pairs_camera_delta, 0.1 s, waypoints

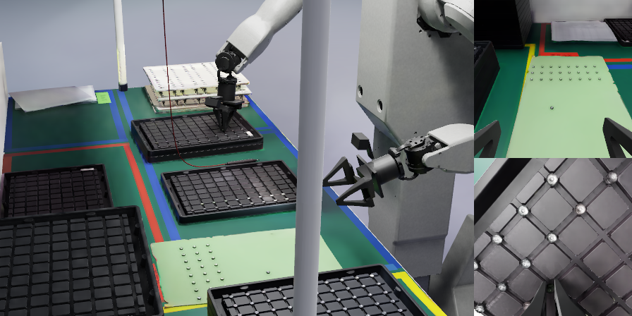R -43 -99 2395, -9 97 23, -89 -18 42, 8. L 212 73 1638, -92 38 -8, -23 -38 90, 89. Camera 891, 0 -92 -39

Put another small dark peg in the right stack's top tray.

R: position x=-1 y=+0 z=+0 rotation rx=-0.1 ry=-0.1 rz=-0.3 grip=-6 | L: position x=+0 y=-1 z=-2 rotation rx=-0.2 ry=-0.2 rz=+0.0 grip=-1
